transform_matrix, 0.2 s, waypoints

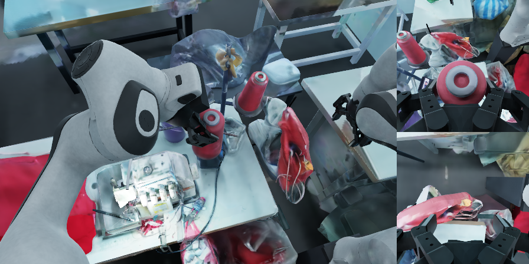R 334 -347 320, 0 -2 -100, -100 -4 0, 85. L 373 61 478, -2 -59 -81, -99 10 -5, 63. Camera 53 176 1048, 47 -13 -87, -27 -96 0
right matrix: 0.039 -0.999 -0.004 0.334 -0.999 -0.039 -0.024 -0.347 0.024 0.004 -1.000 0.320; gripper: 0.085
left matrix: -0.108 -0.994 -0.022 0.373 -0.800 0.100 -0.592 0.061 0.590 -0.047 -0.806 0.478; gripper: 0.063

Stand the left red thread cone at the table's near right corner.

left matrix: -0.121 -0.992 -0.020 0.354 -0.791 0.109 -0.602 0.051 0.600 -0.057 -0.798 0.451; gripper: 0.023
